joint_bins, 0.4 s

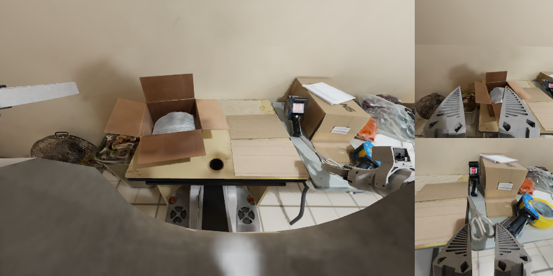R joints -141 -21 51 -149 55 -58 -3, 86 -452 69, 72 -8 -69, -11 -99 1, 70. L joints 139 8 -139 -167 -141 65 3, 15 338 416, 94 1 -35, 2 -100 2, 119. Base. Head 0 45. Camera -240 24 550, 70 1 -71, 1 -100 0

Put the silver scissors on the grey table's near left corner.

141 147 105 122 127 124 92 63 128 128 128 128 128 128 128 253 128 128 128 128 128
